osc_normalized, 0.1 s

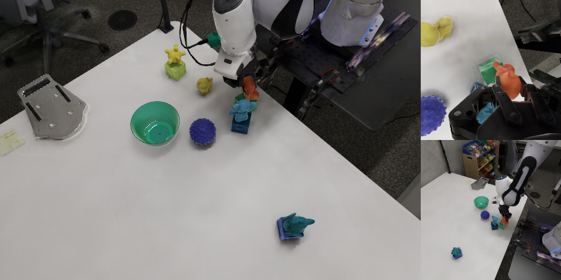R 349 -82 112, -23 10 -97, -83 50 25, 36. Camera 805 234 826, -30 -33 -90, -73 69 -1

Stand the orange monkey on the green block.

[0.000, 0.000, 0.000, 0.000, 0.000, 0.000, 1.00]
